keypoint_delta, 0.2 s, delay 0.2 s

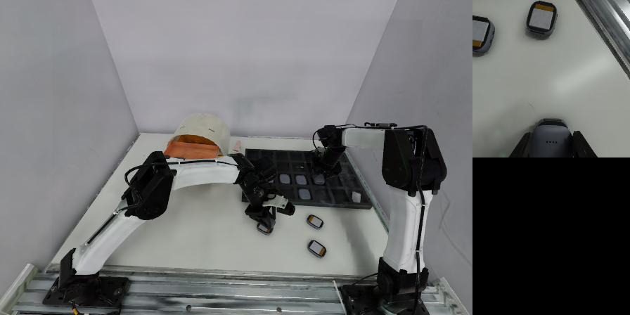R 362 623 604, 1 98 19, -100 0 7, 43. L 125 614 383, 48 82 -30, -50 -2 -86, 40. Camera 672, 1 66 75, 100 -2 0

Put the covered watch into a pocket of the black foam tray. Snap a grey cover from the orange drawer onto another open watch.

R499511502515500497485500498 L500500500503500504498500496
